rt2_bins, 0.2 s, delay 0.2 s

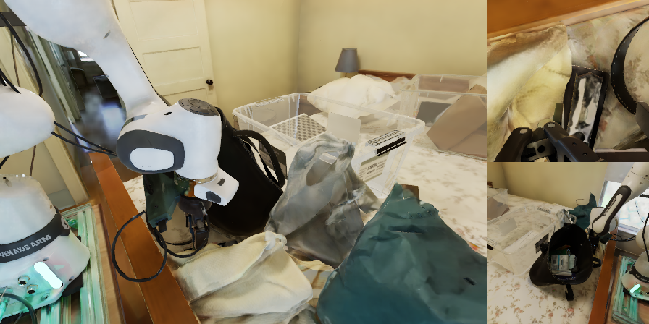R 306 -97 87, -11 16 -98, 17 98 14, 73. Camera 193 -550 544, 45 75 -49, 84 -53 -5

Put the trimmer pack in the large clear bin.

0 133 125 122 116 114 128 43
